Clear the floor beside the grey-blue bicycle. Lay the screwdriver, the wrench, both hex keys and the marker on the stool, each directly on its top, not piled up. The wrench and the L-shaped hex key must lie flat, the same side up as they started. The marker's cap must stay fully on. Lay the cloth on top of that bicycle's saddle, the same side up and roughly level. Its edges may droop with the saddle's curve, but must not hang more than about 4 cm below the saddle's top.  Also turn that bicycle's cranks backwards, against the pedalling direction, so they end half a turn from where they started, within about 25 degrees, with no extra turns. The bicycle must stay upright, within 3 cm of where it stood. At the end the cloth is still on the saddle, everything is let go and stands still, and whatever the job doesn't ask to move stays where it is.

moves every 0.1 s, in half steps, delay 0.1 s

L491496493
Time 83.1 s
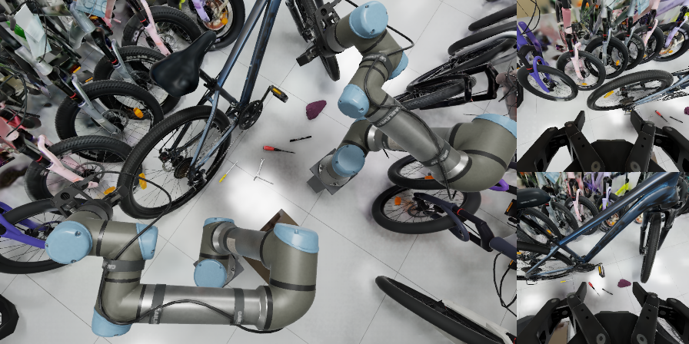C579 R545701394471588538578498563088 L387700271471587539579499561088

L462482470498500499500
L425464436496500499500
L393448400
L379440372496500499500
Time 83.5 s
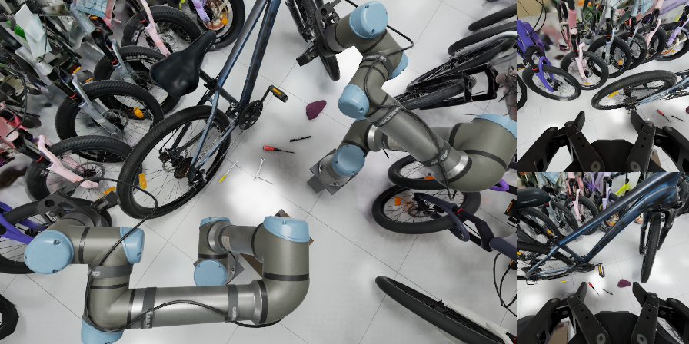C579 R545701394471588538578498563088 L379696264471588538579500561088

L379438349
L391440338
L411448341502498501500
L437456367
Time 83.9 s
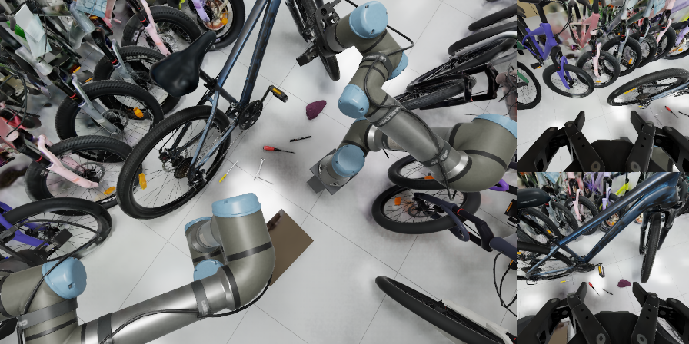C579 R545701394471588538578498563088 L358685237472589537579500561088

L464472410
L485488460
L496498489
hold
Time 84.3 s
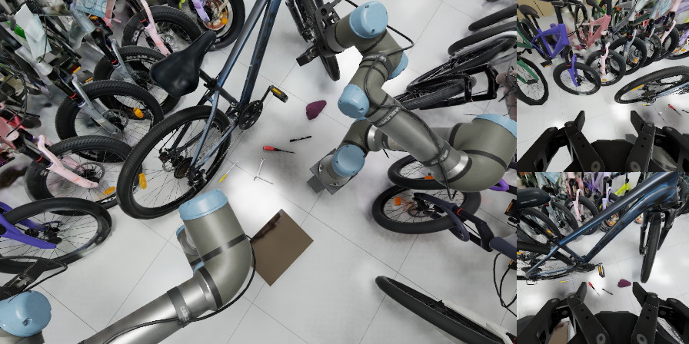C579 R545701394471588538578498563088 L352681222471588537579500562088

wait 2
R492506501
R467524507498496499500
R432552512495492496500
R395584517492488494500
R367614510491484493500
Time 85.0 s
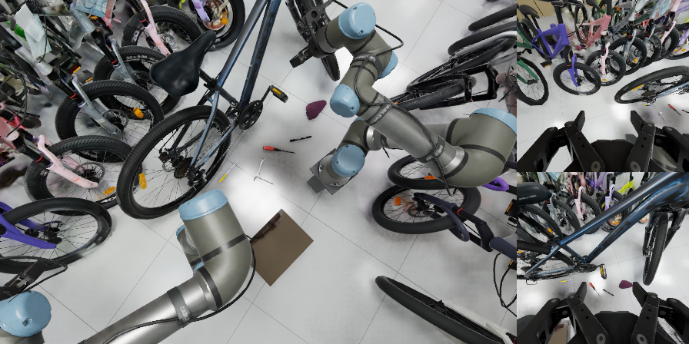C579 R537707395471589536576498565088 L352681222471588537579500562088

R348644502489482491500
R339674485489478489500
R341702466489476489500
R352724442488474486500
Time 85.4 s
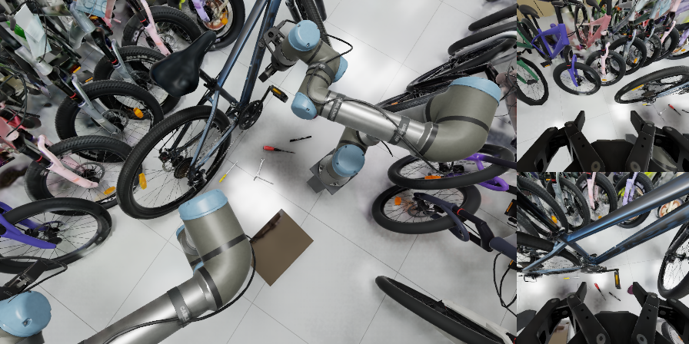C579 R510734395473593526567498574088 L352681222471588537579500562088

R371740421487474484500
R397748401488474483500
R429750386488474483500
R464744378488472483500
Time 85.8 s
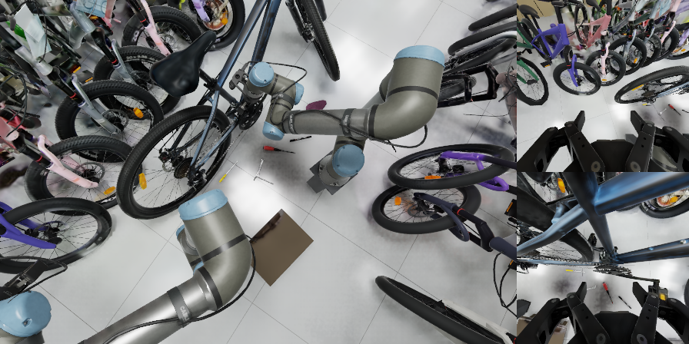C579 R488777380479597515554498584088 L352681222471588537579500562088

R497732375489474481500
R524710379491474483500
R546686386492476484500
R564658400494478485500
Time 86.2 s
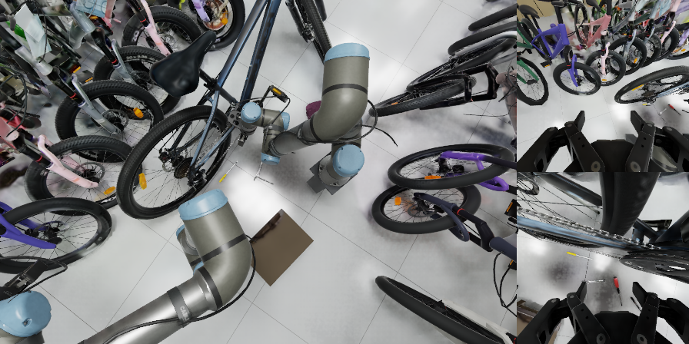C579 R487818358488599506539499592088 L352681222471588537579500562088

R572632414494480485500
R571606429496484486500
R563580445496486489500
R548554462498490493500
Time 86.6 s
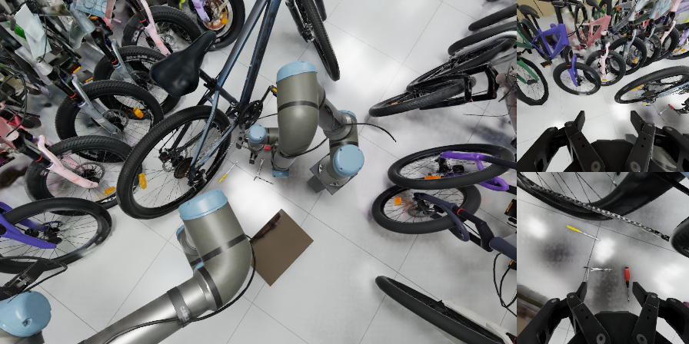C579 R500842343496600502527499596088 L352681222471588537579500562088

R530532478498494496500
R513514490
R505504497
hold
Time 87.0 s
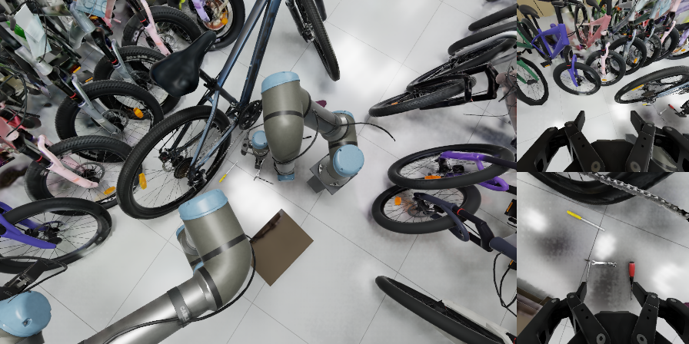C579 R505847339499600501524499597088 L352681222471588537579500562088

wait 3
R501508506
R510532526
R526566551
R547596573500498497500
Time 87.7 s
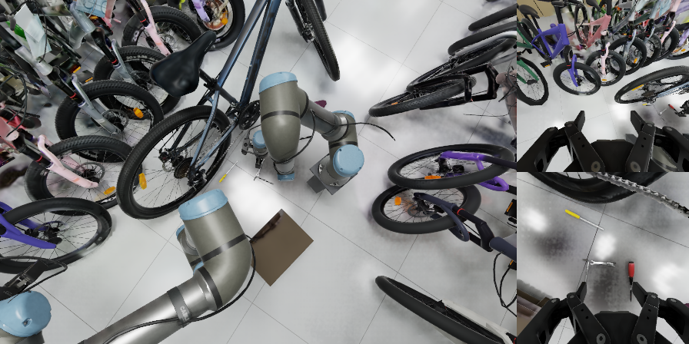C579 R506851342499600501523500597088 L352681222471588537579500562088

R567612580
R582616580
R589608568
R580588550498498499500
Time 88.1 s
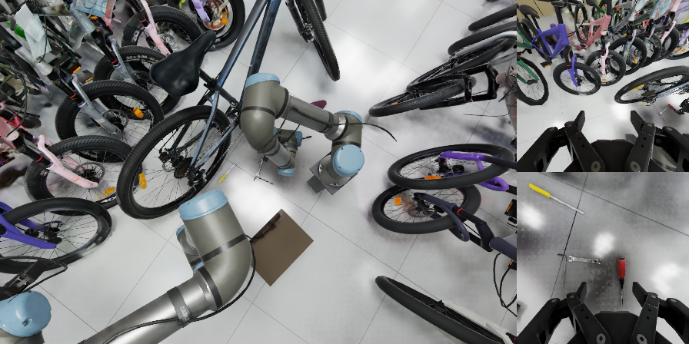C579 R518870355500600500523500597088 L352681222471588537579500562088

R556558529
R526526513
R508506503
hold
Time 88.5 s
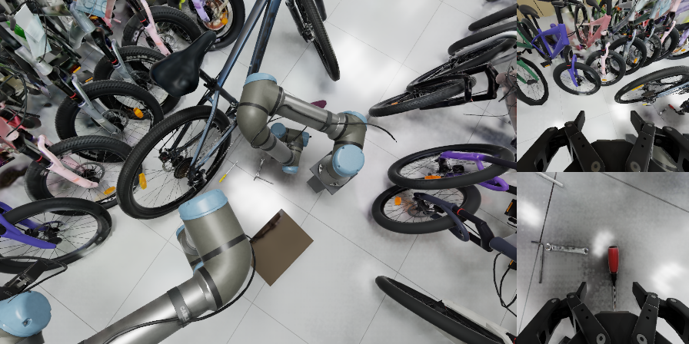C579 R528880360501600500522500598088 L352681222471588537579500562088

hold
hold
R493508505502500501473
R487516510502500501473
R483524515500498500464
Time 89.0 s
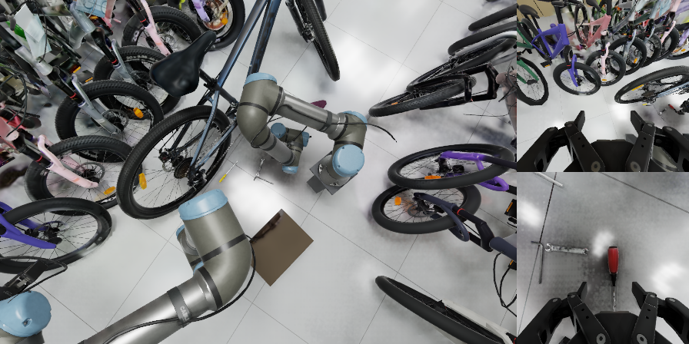C579 R527880361500600500522500598077 L352681222471588537579500562088

R486526514500498500482
R487526513500498500489
R486526512
R486524514
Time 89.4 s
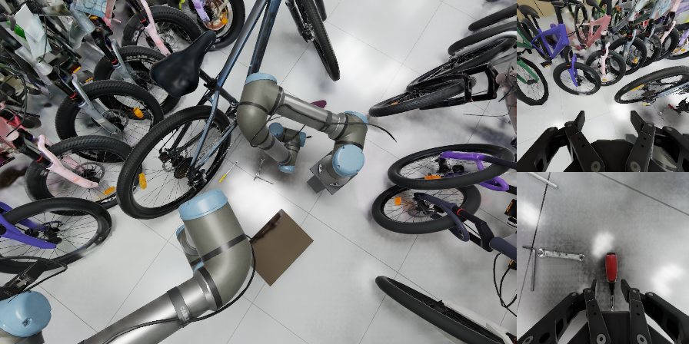C579 R524885363500600500521500598050 L352681222471588537579500562088

R486524514
R491526511
R492530507
R498532503
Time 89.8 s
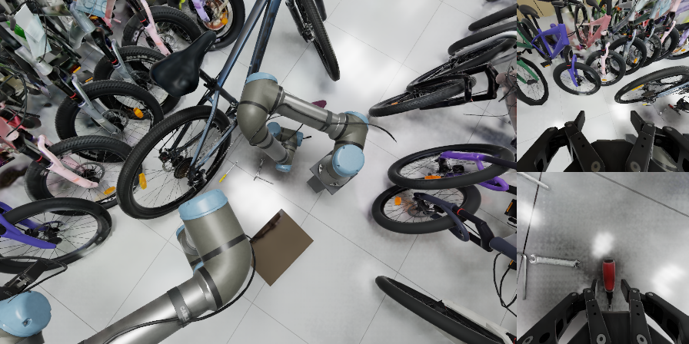C579 R521889365500600500521500598050 L352681222471588537579500562088

R498532503
R500524503
R500516503
R502508501
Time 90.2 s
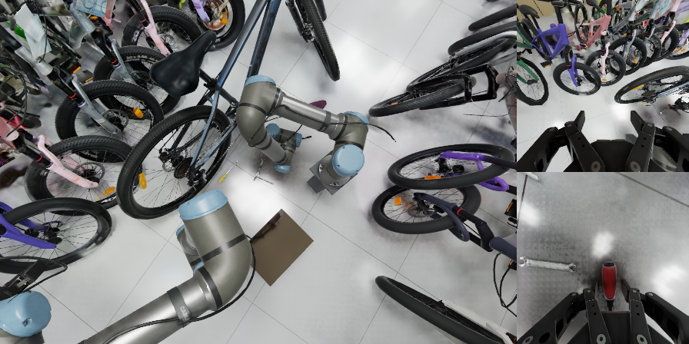C579 R521894366500600500521500598050 L352681222471588537579500562088

R502504501
hold
hold
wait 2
R500502500500498500460
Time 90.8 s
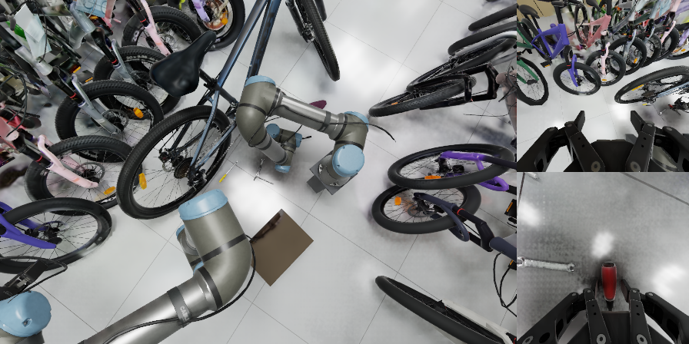C579 R521895366500600500521500598050 L352681222471588537579500562088

R500500500500498500460
R500500500500500500460
R500500500500500500470
R500488500500500500473
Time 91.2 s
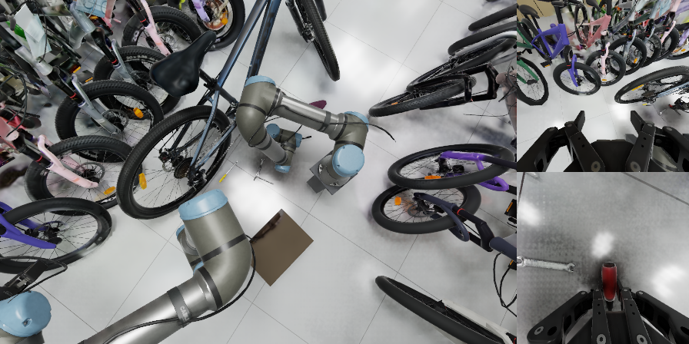C579 R521895366500600500520500598027 L352681222471588537579500562088

R500478500500500500473
R501468498500500500473
R501468498
R507470495
